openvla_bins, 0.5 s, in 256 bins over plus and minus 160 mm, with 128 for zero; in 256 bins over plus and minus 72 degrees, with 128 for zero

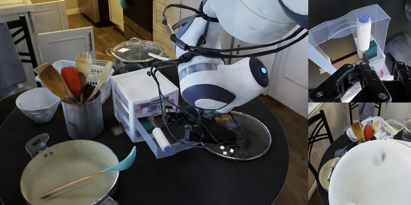R 48 62 870, -48 37 80, -88 -16 -45, 34. Camera 702, 0 -83 -56

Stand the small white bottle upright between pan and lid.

117 127 138 130 126 110 100
